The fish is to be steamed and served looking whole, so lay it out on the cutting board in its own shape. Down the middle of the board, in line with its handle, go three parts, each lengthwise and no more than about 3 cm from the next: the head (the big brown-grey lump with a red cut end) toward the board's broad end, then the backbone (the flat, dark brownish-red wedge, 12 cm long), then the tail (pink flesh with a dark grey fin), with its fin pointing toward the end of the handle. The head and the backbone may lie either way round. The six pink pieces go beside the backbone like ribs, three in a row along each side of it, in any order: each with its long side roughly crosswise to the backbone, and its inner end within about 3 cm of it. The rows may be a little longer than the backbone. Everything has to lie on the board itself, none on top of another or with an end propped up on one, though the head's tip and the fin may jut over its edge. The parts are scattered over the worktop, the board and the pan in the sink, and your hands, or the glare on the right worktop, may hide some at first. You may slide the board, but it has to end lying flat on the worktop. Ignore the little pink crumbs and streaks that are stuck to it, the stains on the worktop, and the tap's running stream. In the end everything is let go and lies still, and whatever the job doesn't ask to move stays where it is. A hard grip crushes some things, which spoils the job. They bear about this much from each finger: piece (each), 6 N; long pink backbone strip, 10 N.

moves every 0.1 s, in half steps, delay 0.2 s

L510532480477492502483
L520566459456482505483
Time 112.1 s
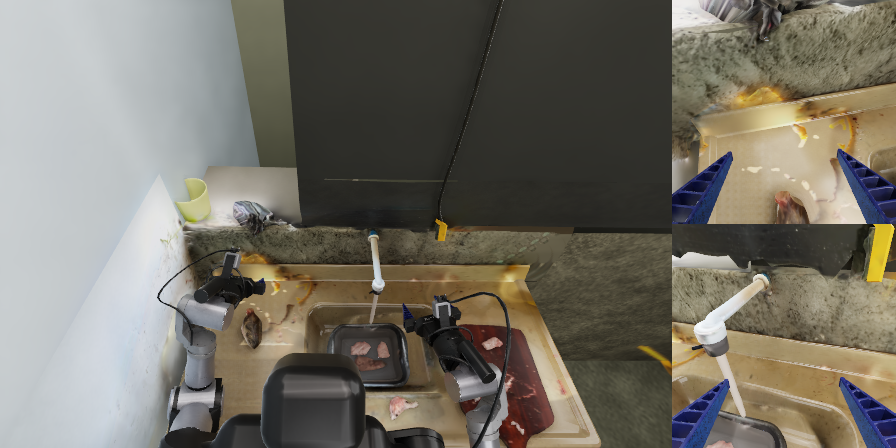C546 R568725387475524594596499526104e589738265 L433728408512557581599501485104e414736317

L523586447442478505491
L508600438436474505500
L478608434432470505500e426390532
L469598443436474502500e478432526
L469572459451478498500
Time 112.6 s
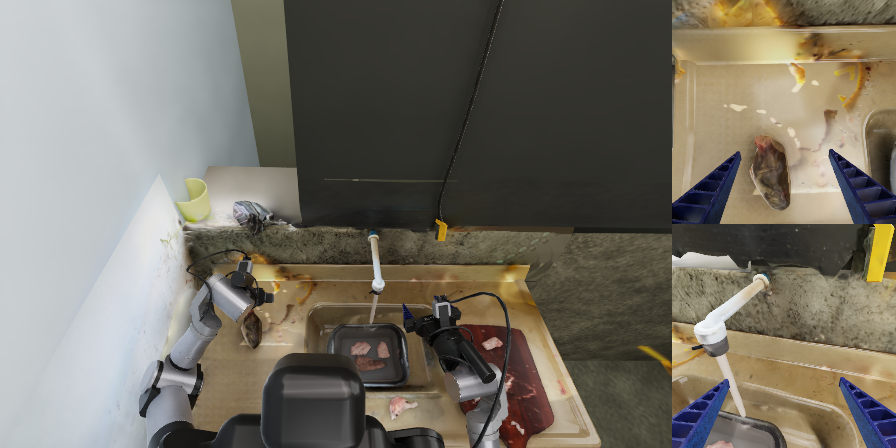C546 R568725387475524594596499526104e589738265 L436750394499590543600499506087e402720324

L469554469464480497500
L483530482480488498500
L493510496494496501500
hold
hold
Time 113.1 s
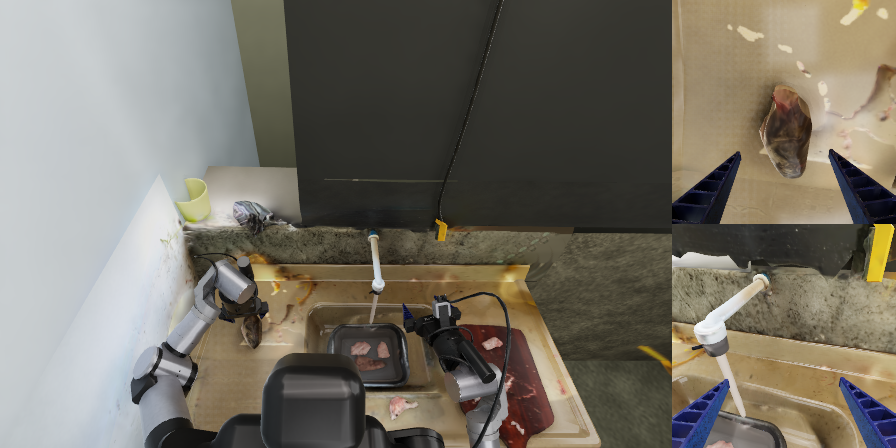C546 R568725387475524594596499526104e589738265 L431762387497598517598500519087e401713327

hold
L500522500
L500542500
L499566496
L498578498e486510487
L499568496e485500491
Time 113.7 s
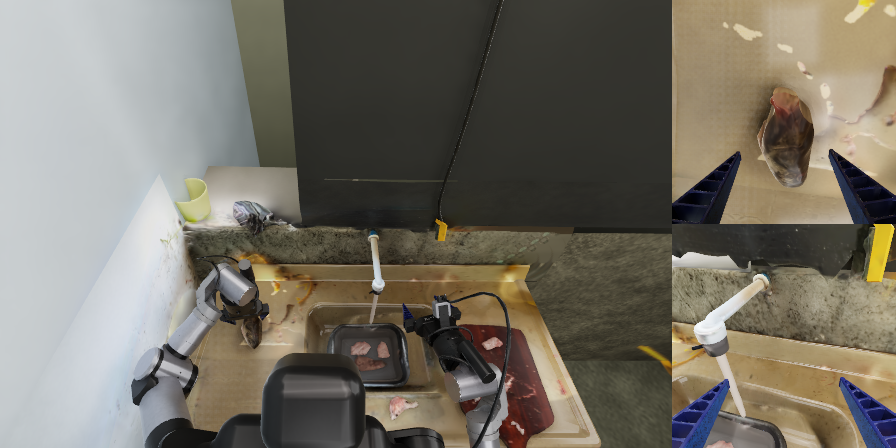C546 R568725387475524594596499526104e589738265 L431767388497598518598500519087e401714326

L493548496
L498524500500500500465
L498510498500500500465
L500502500500500500479
L500500500500500500492
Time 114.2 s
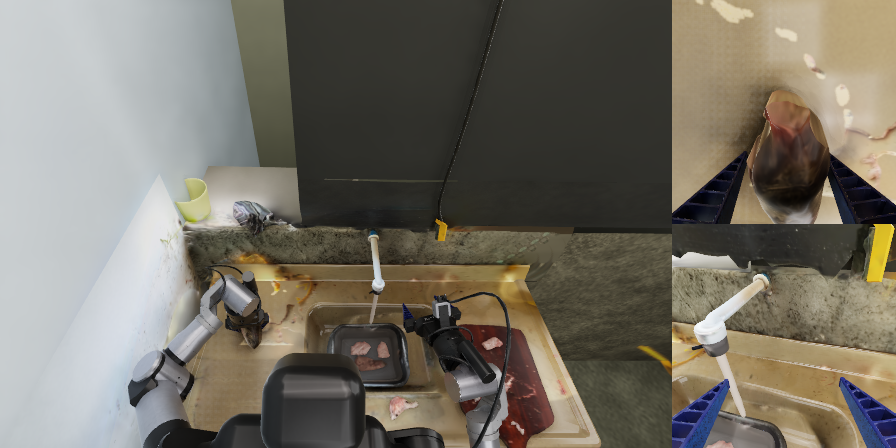C546 R568725387475524594596499526104e589738265 L431780387497598517598500519068e399716324

L500500500500500500492
L500500500500500500492
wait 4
L500482500
L500464500
L509434498
L516414493e487446516
L513442498e487456512
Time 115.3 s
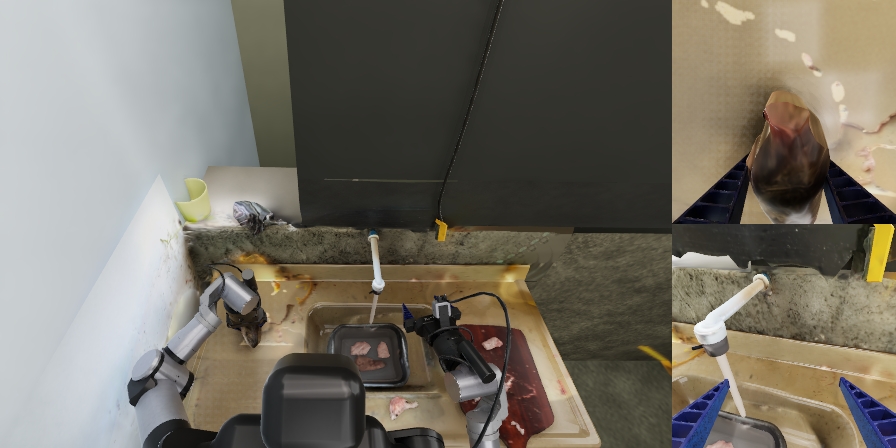C546 R568725387475524594596499526104e589738265 L432775386497599516598500519061e399715325

L499480504
hold
hold
hold
L510502492500518500490
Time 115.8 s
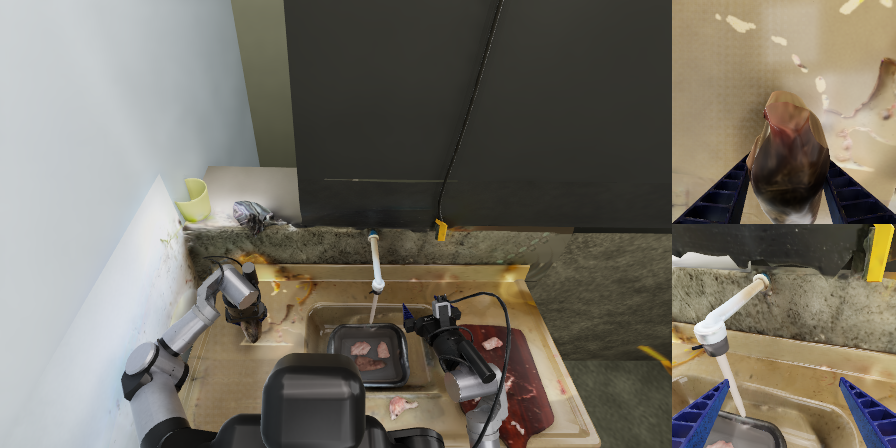C546 R568725387475524594596499526104e589738265 L433766386497598517598500519061e397708327

L522502484500536500490
L531504476500550500490
L536504473500560500490e482476496
L538504471500562500490e482472498
L534502474502562502490
L538504473500564500490
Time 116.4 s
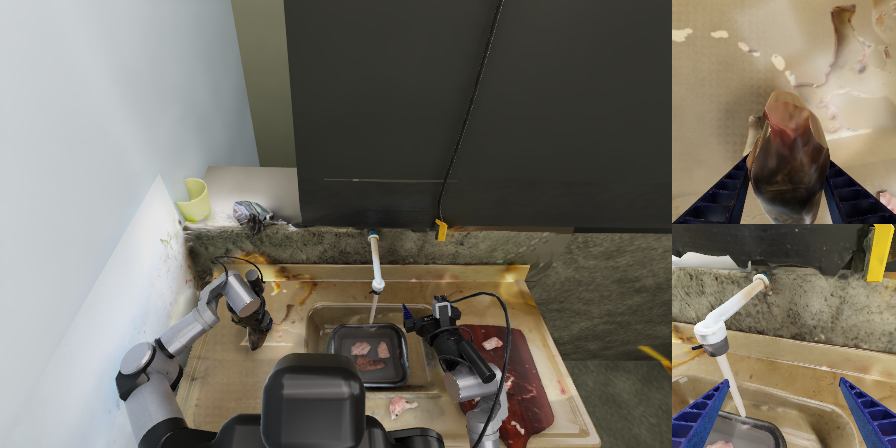C546 R568725387475524594596499526104e589738265 L441767380504599516597499478061e395707326

L538504473500564500490
L540506473500562500490
L540506471500562500490
L540510471500564498490e505490507
L540512471500564498490e507490507
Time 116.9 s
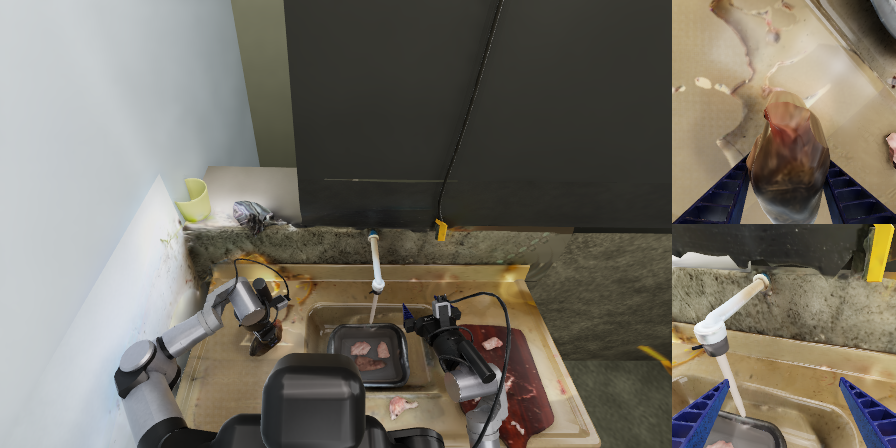C546 R568725387475524594596499526104e589738265 L451769372513599511564500423061e395706326

L531520476502558500490
L533528478500552500490
L519532486500528500490
L505534497
L498530500
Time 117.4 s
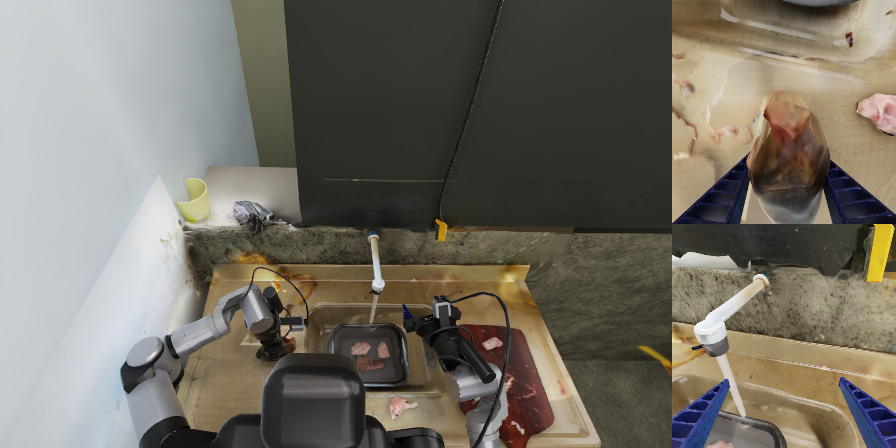C546 R568725387475524594596499526104e589738265 L459773367517598504522500403061e397706327

L500524500
L500512500500500500516
L500504500500500500516
L500500500500500500511
hold
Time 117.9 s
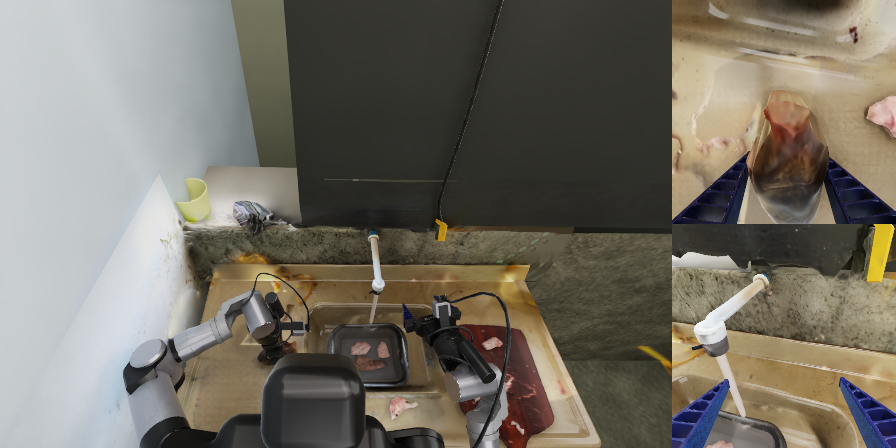C546 R568725387475524594596499526104e589738265 L459779366517598504521500402070e397708327

hold
hold
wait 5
R529516496488516498460 L500478500
R559530491478532496460 L500456500
R578536489470542496460 L501430506
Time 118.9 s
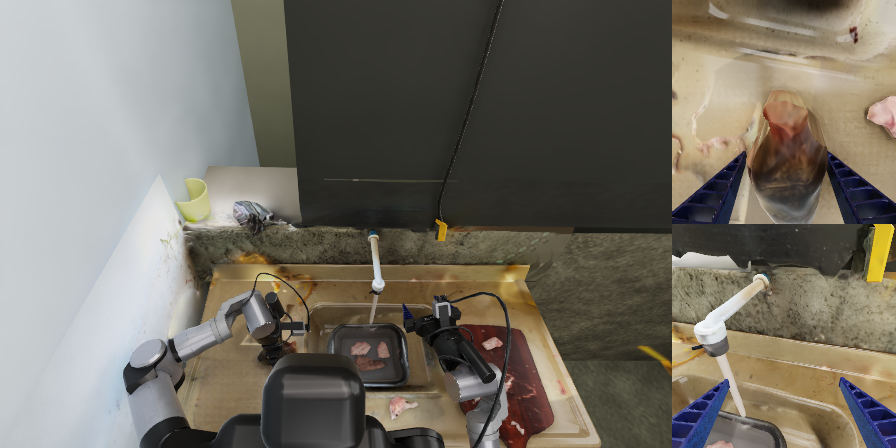C546 R572727387480528594598500521090e589738267 L459778366517598503521500402076e397707327

R591544486466548497468 L501420504
R595546486463550501481 L482420537502478498500
R596550487462550507493 L463424570502456498500
R600550488464552509500 L443440591503446496500
R601552486463552513500 L438452596503444496500e501458506
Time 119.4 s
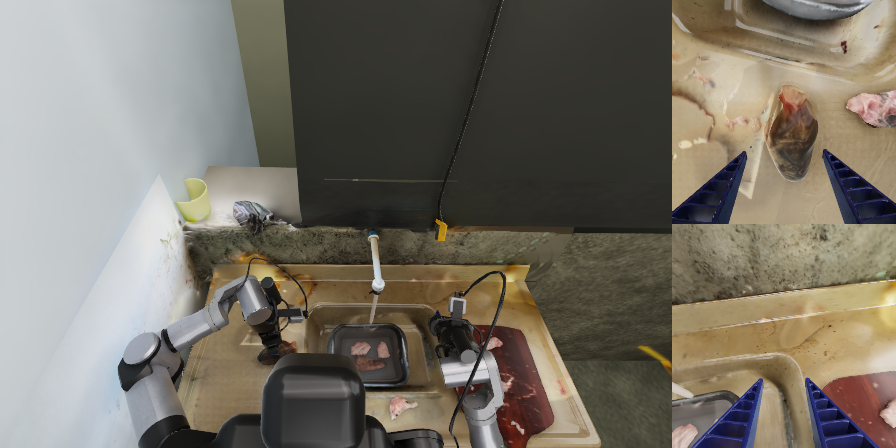C546 R596739383519557580597500477041e593734278 L456760373517598506536500407076e397699329

R599552485466552518500 L420460586503442496500e492460500
R601552484467554520500e527442557 L409460576503442496500
R599556483469554524500e528436553 L401464556502444498500
R602556482469554524500 L402462543504446499500
R585558482474550527500 L408468531504452499500
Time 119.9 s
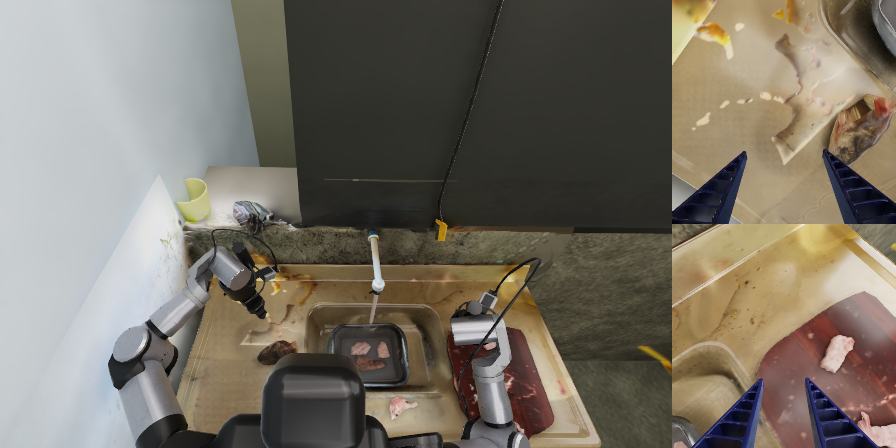C546 R620752379537580547578501437041e598725293 L438750391515598516574500432076e395692329

R575554484480544527500 L418472520502458498500
R551552490488532520500e501458537 L434478513502468498500
R530548492491522513500e501470525 L445482511502474498500
R516528493495510505500 L472490507500486500500
R505508497 L489496502e498486498
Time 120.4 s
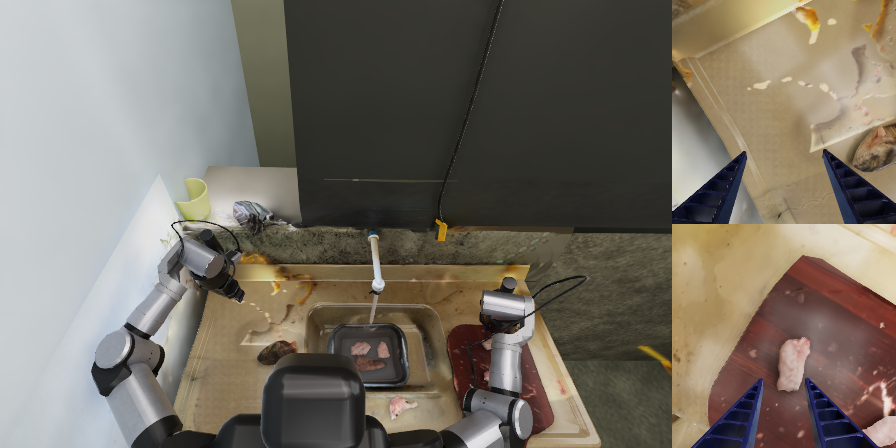C546 R638765376531593519549501413041e598713306 L418743397509597522593500464076e390687326

Le498488498
L496498501
hold
hold
hold
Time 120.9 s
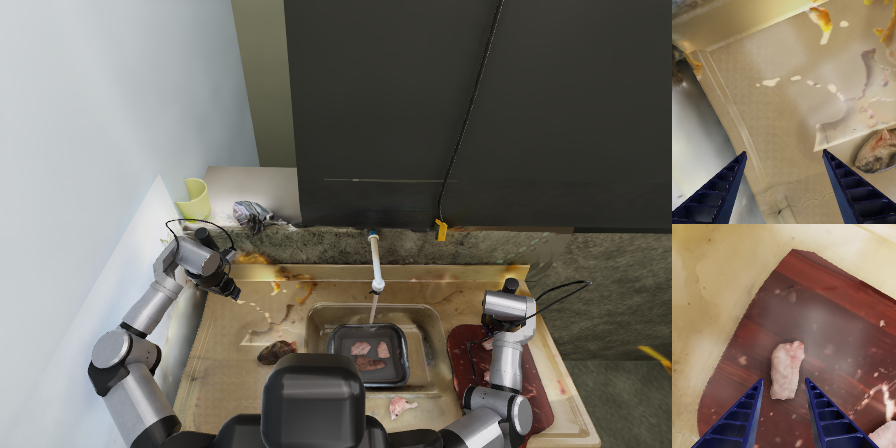C546 R639768375530594516547500412041e598712307 L415742398507597522595500468076e390685325

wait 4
R504514501
R510528500
R507536497498502500500
R501534496
R498524498
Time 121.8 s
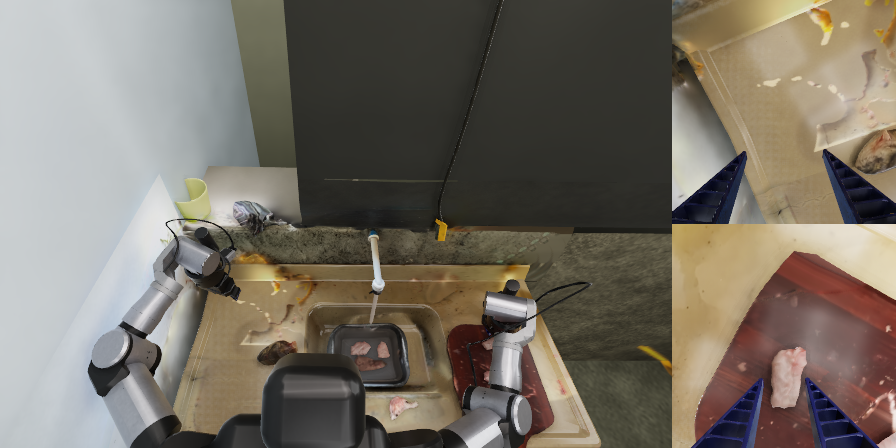C546 R641771375531594517547501411041e598713307 L415742398507597522595500468076e390685325

R501516496
R501508496498502500483
R498506498498500502483
R498504500500500502490
R498504498
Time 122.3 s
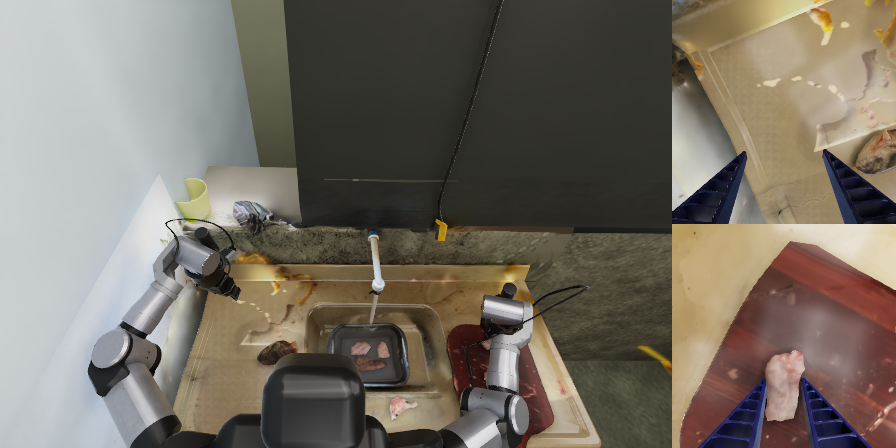C546 R641775375531594516546500411027e597714308 L415742398507597523595500468076e390685325

hold
hold
R498502500500500500507
hold
hold
hold
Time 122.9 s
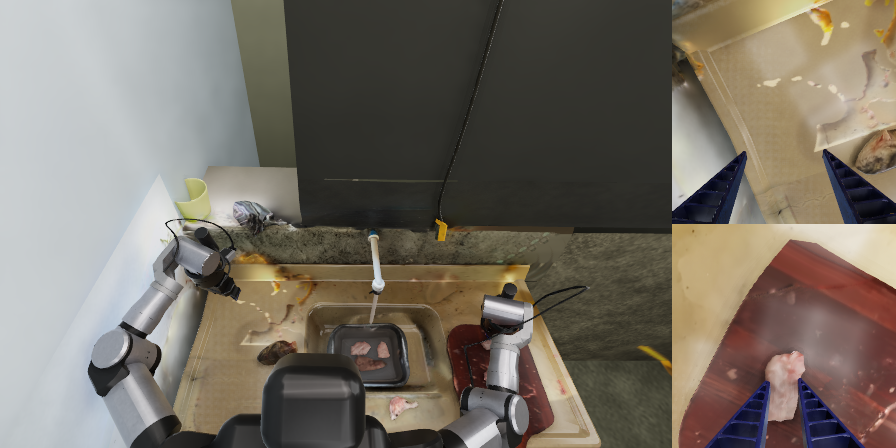C546 R641775375530594516546500411027e597713308 L415742398507597523595500468076e390685325

hold
R500482500
R500464500
R507438495
R513422488
R510448492
R504482501
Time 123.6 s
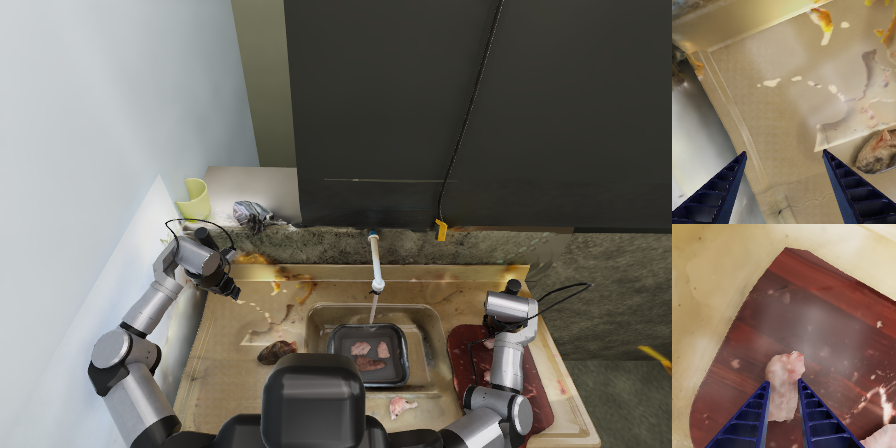C546 R641767373530594515546500411027e598712307 L415742398507597523595500468076e390685325

hold
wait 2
R516500473500518500500
R529504445500534500500
R544510423498546498500
R549512416500554498500
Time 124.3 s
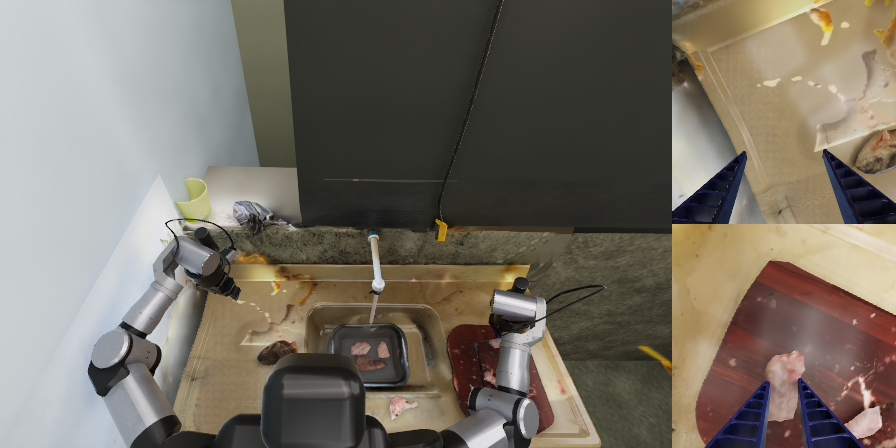C546 R644764367531594512534500406027e601710304 L415742398507597523595500468076e390685325

R541524427500546500500e520498459
R534532442500536500500e517496465
R521536465498518498500
R507536487
R500528500
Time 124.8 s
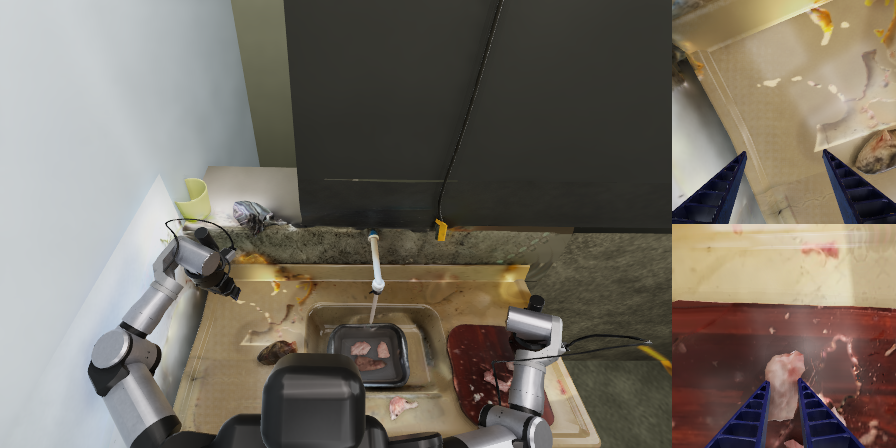C546 R653770351534594500499500400027e604712296 L415742398507597523595500468076e390685325

R500522498
R502510498498502500514e505492497
R502504498498502500509e504490499
R505500497
hold
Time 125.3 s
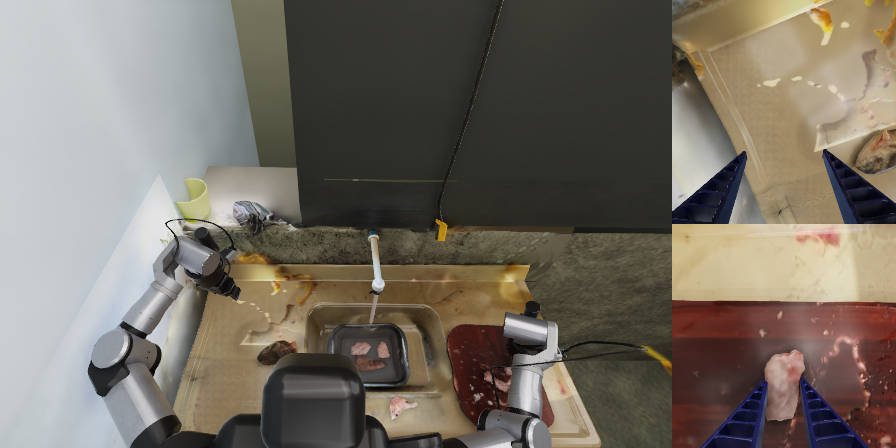C546 R652775351534594500499500400034e604713295 L415742398507597523595500468076e390685325

hold
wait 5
R500474500
R500448500
R482440500503526505510
R462448494504554511510
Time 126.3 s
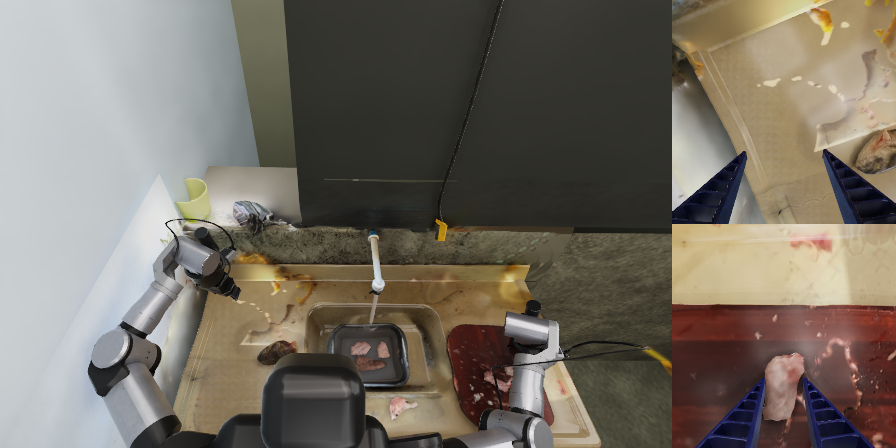C546 R653772350534594498498499400036e604711295 L415742398507597523595500468076e390685325

R449468490505564513507e503476515
R442482486506568511500e511472494
R441496478504568511500
R441504480506566511500
R456522483505552507500
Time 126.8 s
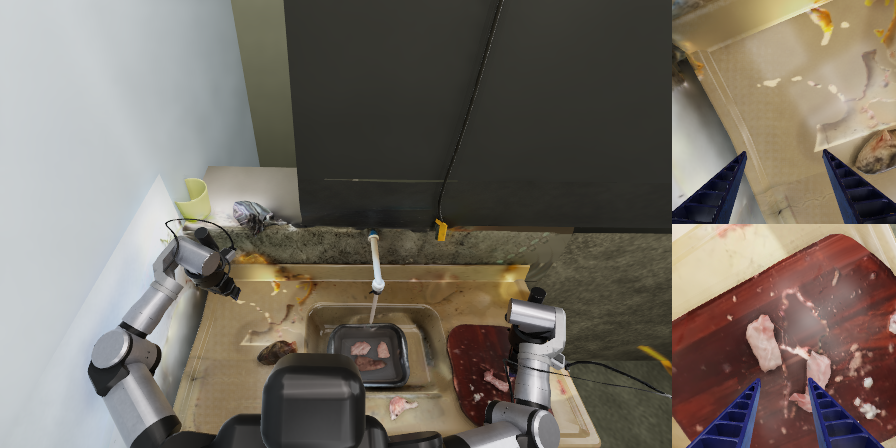C546 R640763347519597488441501419046e606706297 L415742398507597523595500468076e390685325

R470536488503540505500
R483526494503522505500e505500485
R494506499e508486489
R502498498
hold
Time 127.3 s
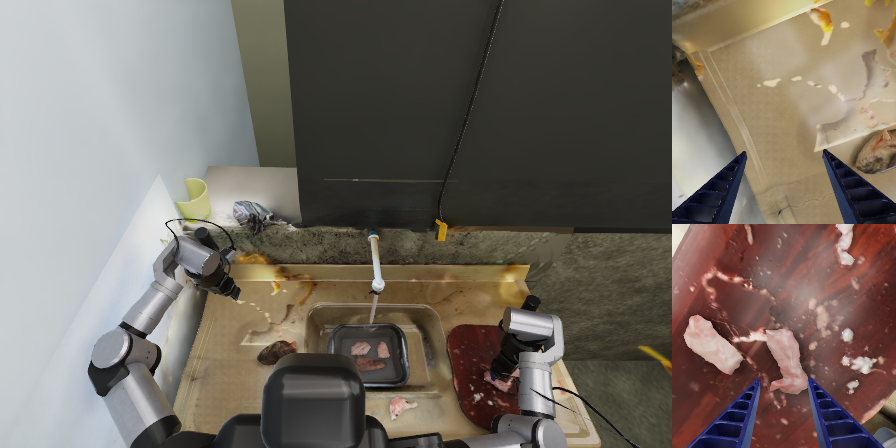C546 R633768345510599486419500441046e607706292 L415742398507597523595500468076e390685325

hold
hold
R496514497500498500500
R493528495
R495532493
R500528498500498500500e506486491
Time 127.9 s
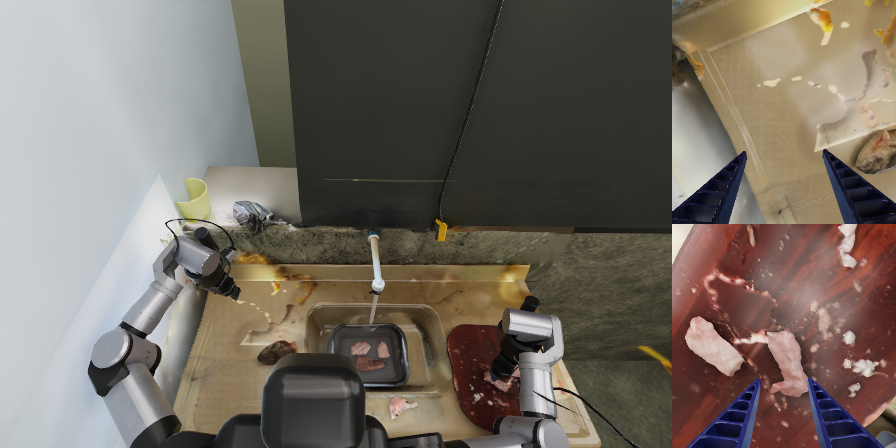C546 R632771344510599486420500440046e608705291 L415742398507597523595500468076e390685325

R502520500e509476494
R508514491
R503508496498500498484
R500502498498500500484
R500500498500500500491
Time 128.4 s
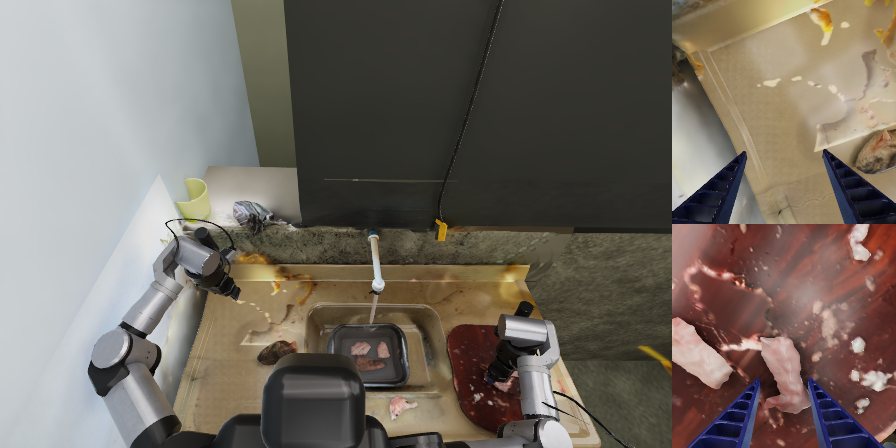C546 R632775344510599486420500439040e609704290 L415742398507597523595500468076e390685325

hold
hold
hold
hold
hold
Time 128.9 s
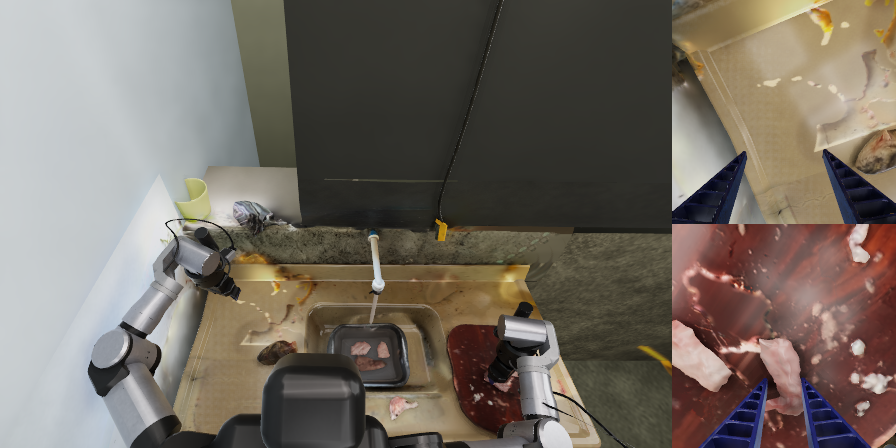C546 R632775344511599486420500439033e609703289 L415742398507597523595500468076e390685325

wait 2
R500482500
R500464502
R495440495
R488426487e517436477
R496454491e513448484
R505488493
R499504496
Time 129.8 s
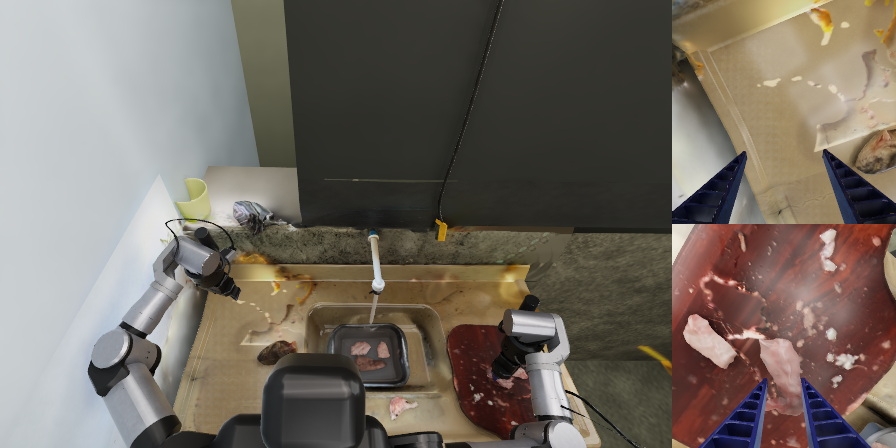C546 R631762343511599487420501440033e611697287 L415742398507597523595500468076e390685325

hold
hold
R489504485500478500500
R477504471500456500500
R473504460500444498500
R470506457500438498500e508462438
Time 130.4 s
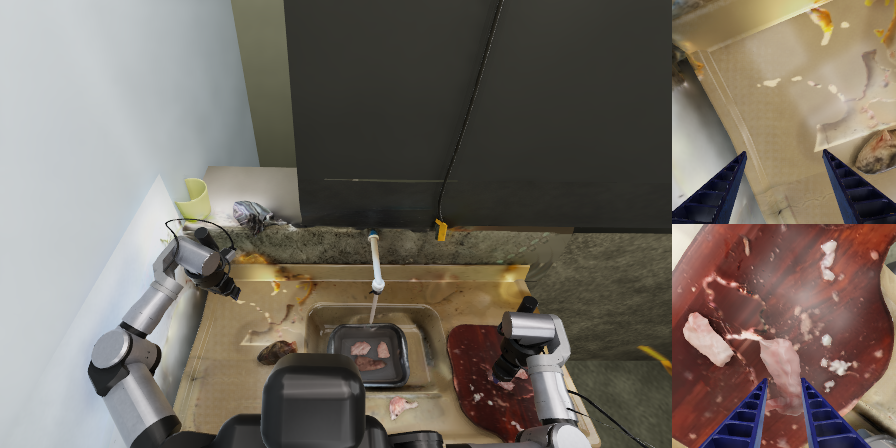C546 R628763339512599488431500428033e612694282 L415742398507597523595500468076e390685325

R466512454498434500500e504468438
R469514451498434498500
R471524460500442500500
R474532466500446500500
R487534483500470500500
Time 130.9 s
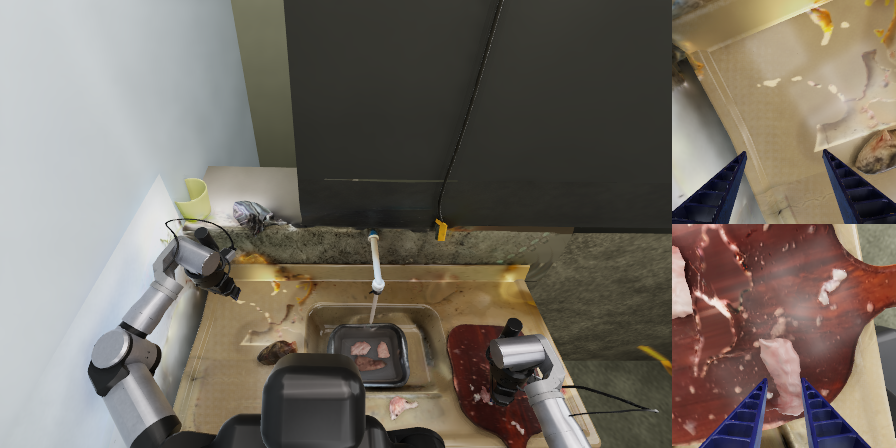C546 R620767328517598497482500402033e613691268 L415742398507597523595500468076e390685325

R495532495500494500500e499500494
R502526500e500498502
R505522497
R502512498500500500509
R502504500500500500509
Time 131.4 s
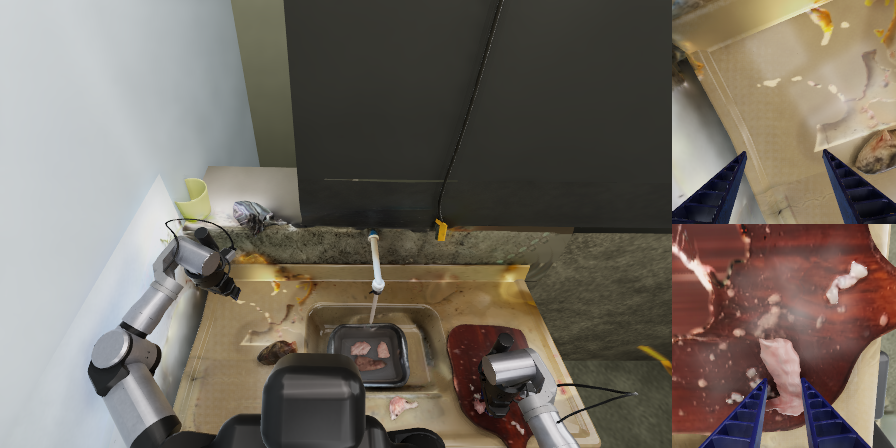C546 R618774326517598499496500400033e612694263 L415742398507597523595500468076e390685325

R502502500500500500506
hold
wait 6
R500474500
R500446500
R458448524502500500519
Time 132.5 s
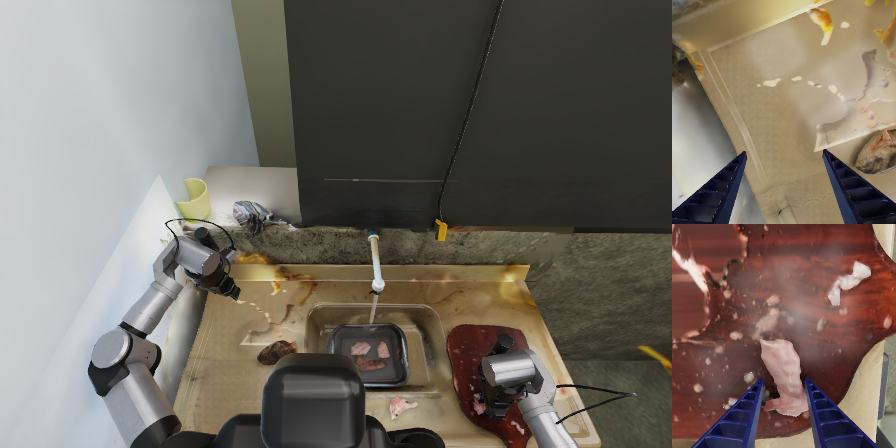C546 R618774326517599499495499400041e612693265 L415742398507597523595500468076e390685325

R418464545502502502519
R391488554501498506511
R385504554499498506500
R386514551499500506500e494464593
R433508529e495488556
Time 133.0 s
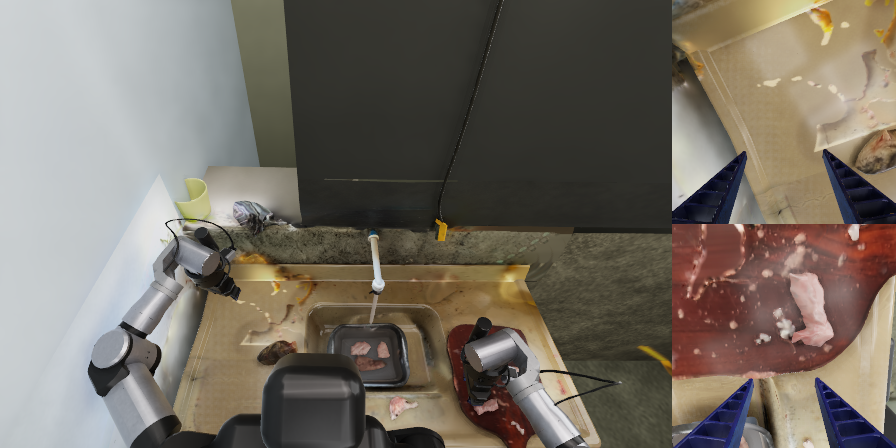C546 R601766335514599500493501400059e613688274 L415742398507597523595500468076e390685325

R429510531499498504500
R400512549499502504500
R378514561501500506500
R380514561503500507500
R382516558501502506500
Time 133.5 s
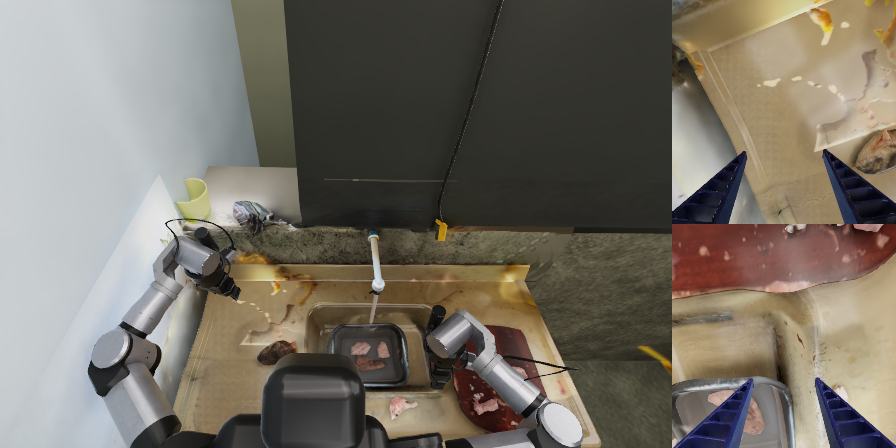C546 R574770348510600499491500400059e607696296 L415742398507597523595500468076e390685325

R384520558501502506500e437532589
R384522558501502506500e434518585
R398542553499502504500
R405560546499502506500
R442576527499504506500
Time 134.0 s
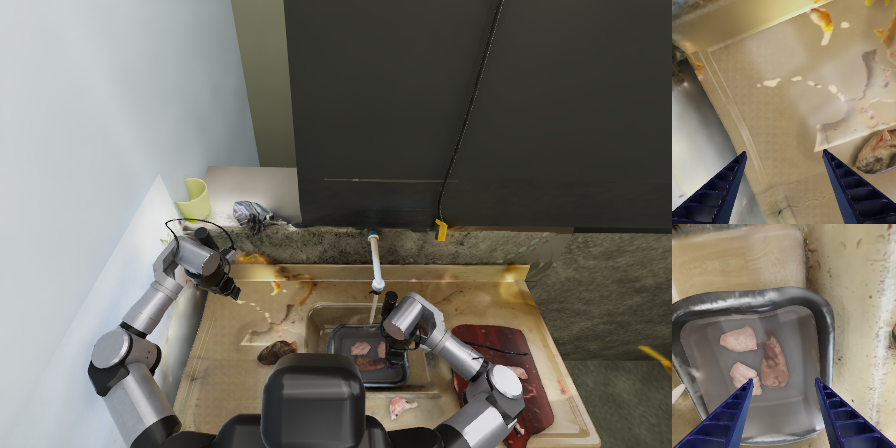C546 R547776362504600500490501401059e594708315 L415742398507597523595500468076e390685325

R473584513e477530504
R494578501498502502500e489526494
R496564497
R500534498
R501512496
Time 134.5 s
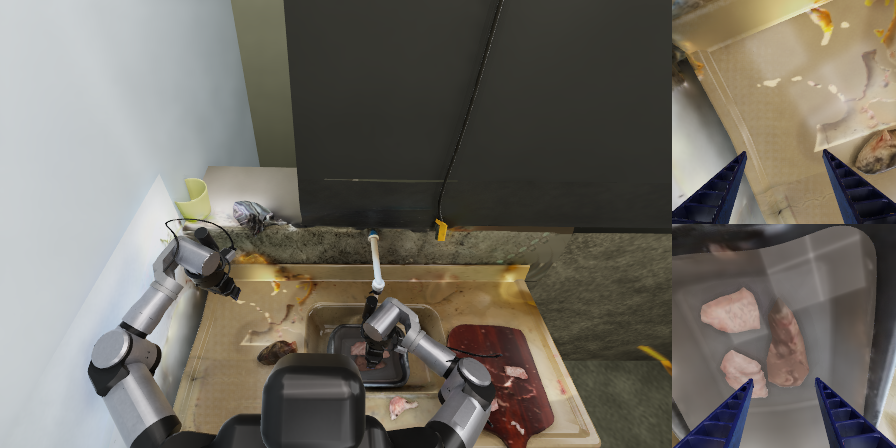C546 R535794368500600500488500401059e584717321 L415742398507597523595500468076e390685325

hold
hold
R501512496
R503526495
R504532493
R503528495
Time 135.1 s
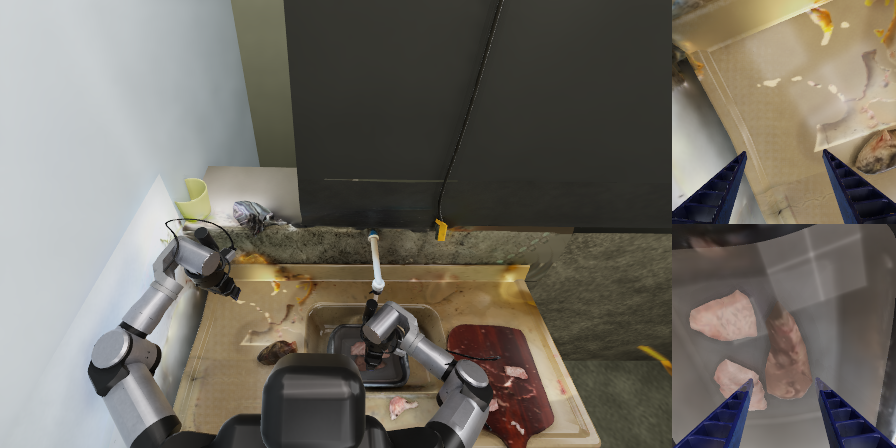C546 R535799367500600500488500401059e583719320 L415742398507597523595500468076e390685325

R501520496
R500514498
R500508498500500500478
R500504498500500500478
R500502498500500500487
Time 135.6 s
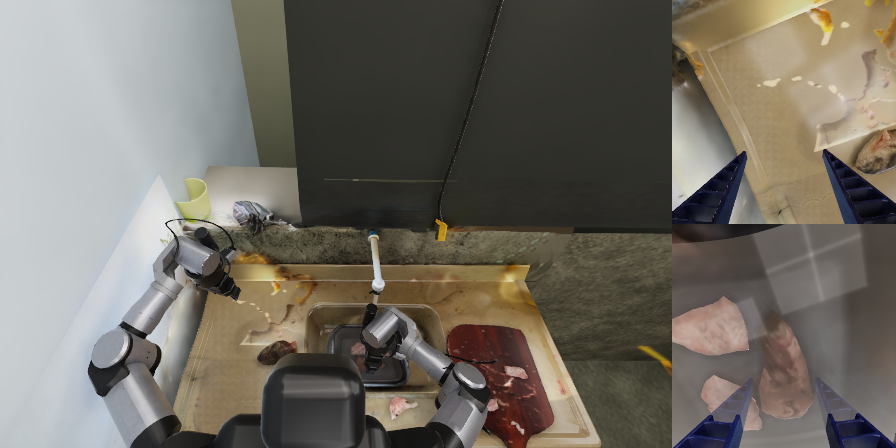C546 R536804367500600500488500401055e582721319 L415742398507597523595500468076e390685325

hold
hold
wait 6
R500482498
R500464498
R508434502
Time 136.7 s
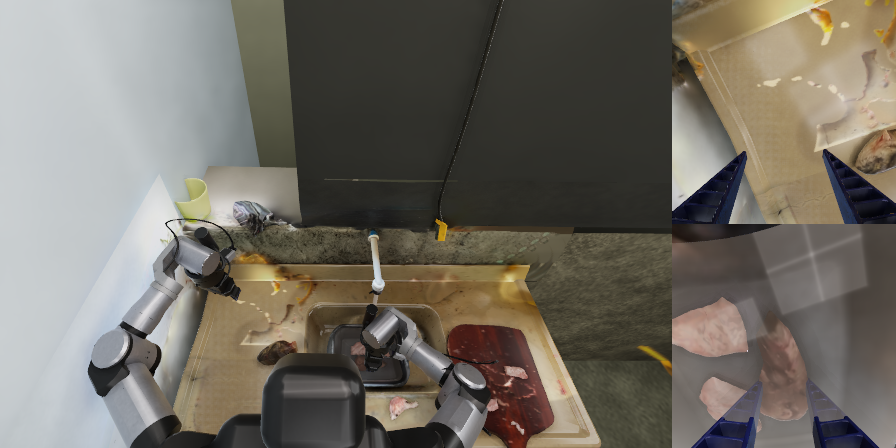C546 R536803366501600500488500401040e583720319 L415742398507597523595500468076e390685325

R516412503
R530406502
R538408495
R540420496
R535430497
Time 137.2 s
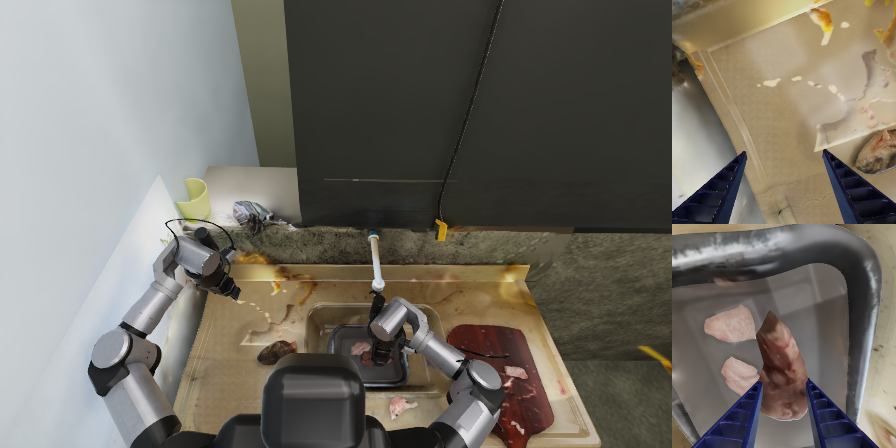C546 R541786365501600499488499401040e589713318 L415742398507597523595500468076e390685325

R518460500
R503484505
R498496502
R498496502
R498496502
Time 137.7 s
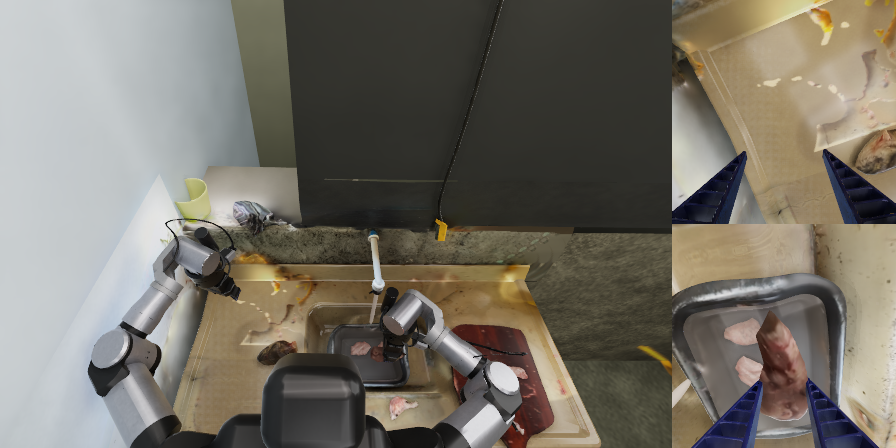C546 R547775364501600500488500401040e595706315 L415742398507597523595500468076e390685325

R498496502
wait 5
R532496492500516500500
R562492484500532500500
R597492477500546500500
R608490469500554500500
R621488467500558500500
R619488467500558500500
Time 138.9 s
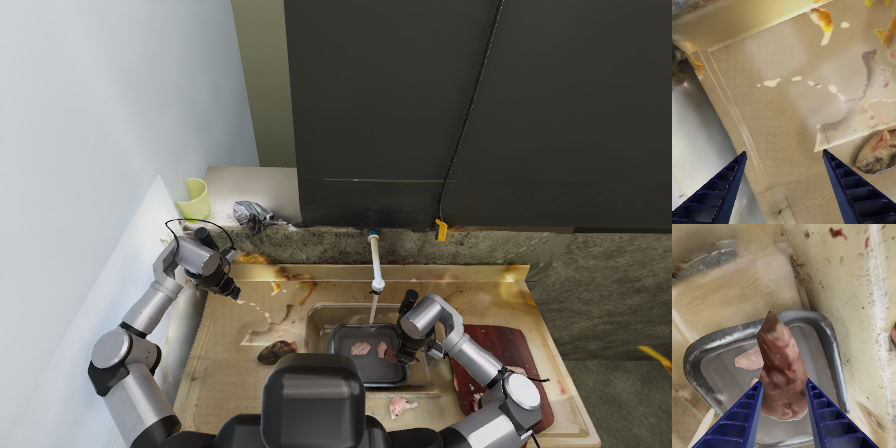C546 R561773360500600500463500407040e602701306 L415742398507597523595500468076e390685325

R623488466500560498500
R625488466498560498500
R627488466498560500500
R627488468500560500500
R629490465498560498500
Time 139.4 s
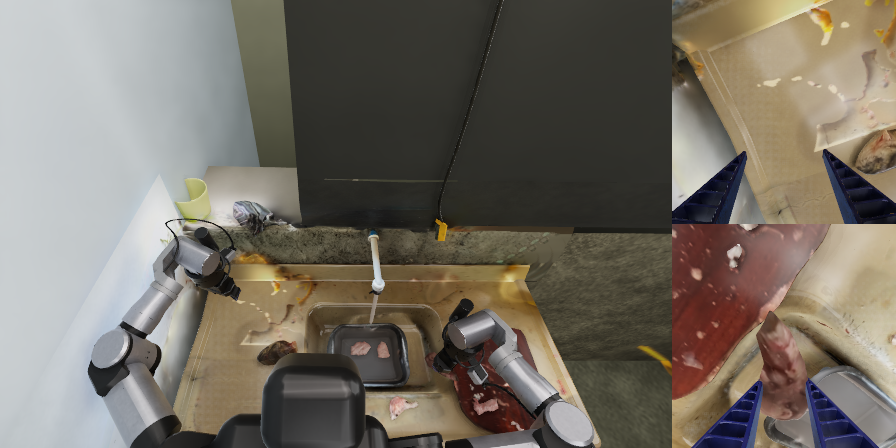C546 R591769352499600500421499439040e611683288 L415742398507597523595500468076e390685325

R629490465499562496500
R628494464497558495500
R628500460497554495500
R600514469498546498500e507520493
R584524478499536496500
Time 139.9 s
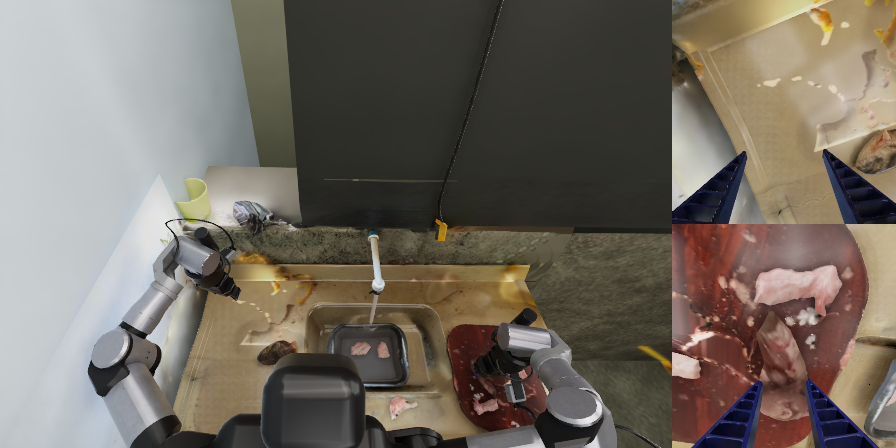C546 R622766344499600500401499488040e608663285 L415742398507597523595500468076e390685325

R541532490500520500500
R515532497500506500500
R501524504
R502520502
R504512501500502500516
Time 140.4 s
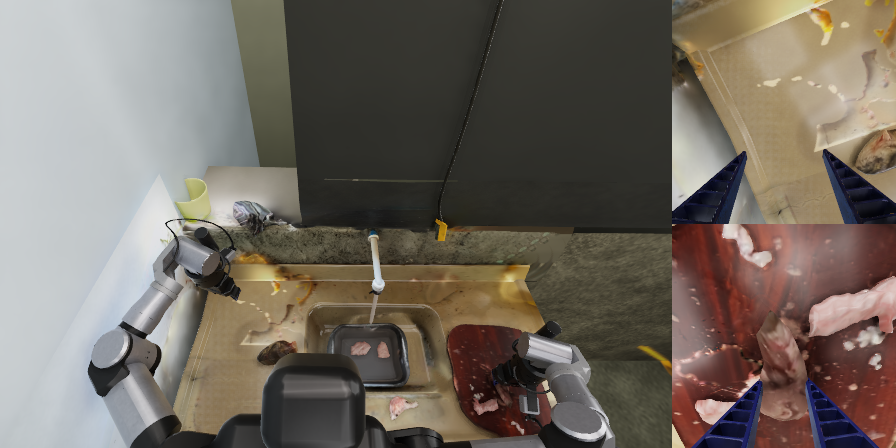C546 R634774340500600500400500508040e611673282 L415742398507597523595500468076e390685325

R503504496500502500516
R505500497500502498510
R505500497
hold
hold
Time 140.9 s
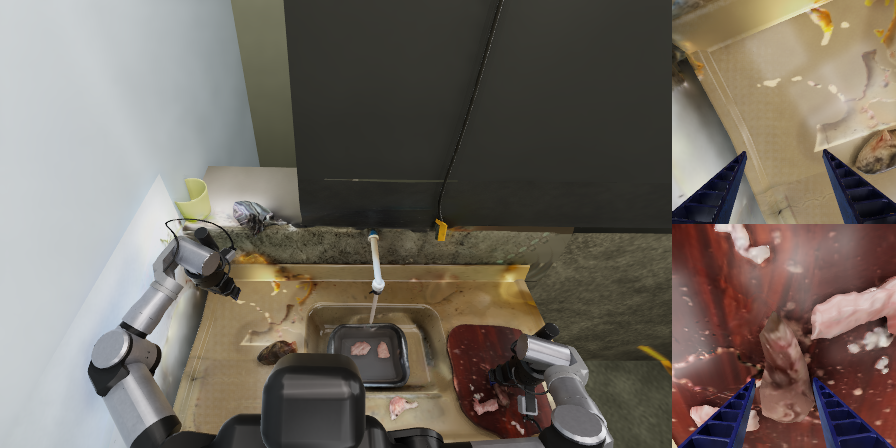C546 R635775340500600500400500508055e612674282 L415742398507597523595500468076e390685325

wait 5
R500476500
R500452500
R459452522502494500492
R418468534502490500492
R387488547502486500495
R378502547506484499500
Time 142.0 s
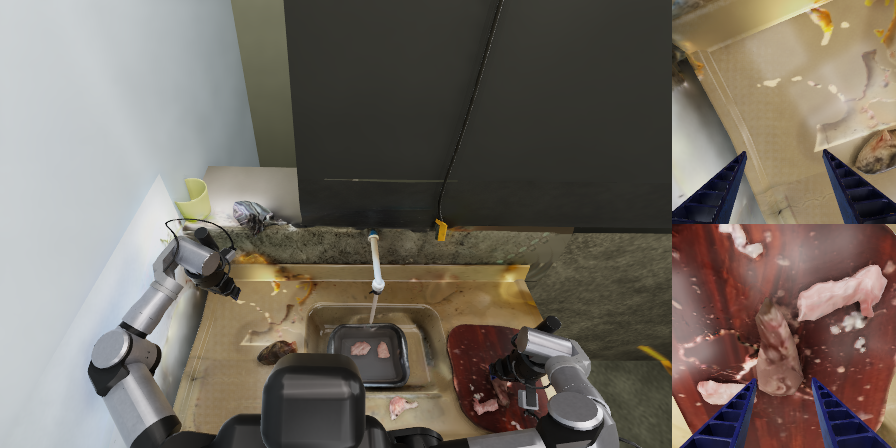C546 R630767343500600501400500508051e610667284 L415742398507597523595500468076e390685325

R418504534503488505500
R422508531498488502500e525612497
R391514556504490503500
R369508563505484503500
R374512556504484503500
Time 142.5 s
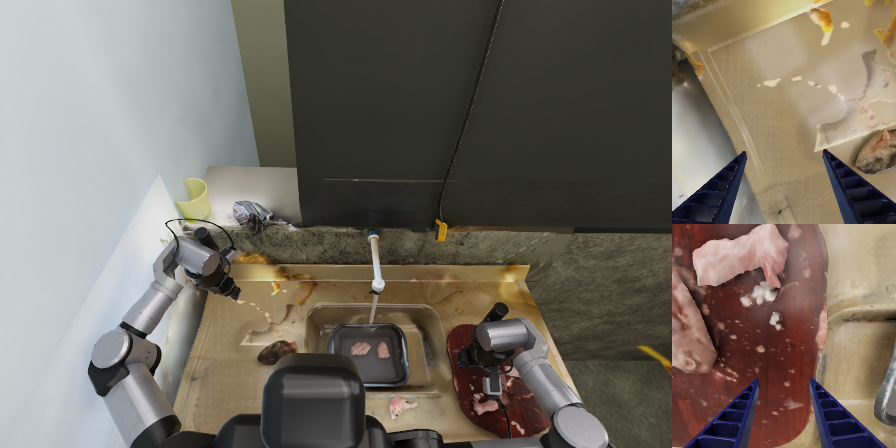C546 R607768353501600502400501499048e611679285 L415742398507597523595500468076e390685325

R374512556504484503500
R375512554504484501500
R377516555504484501500
R379520553504484501500
R392540548504486501500
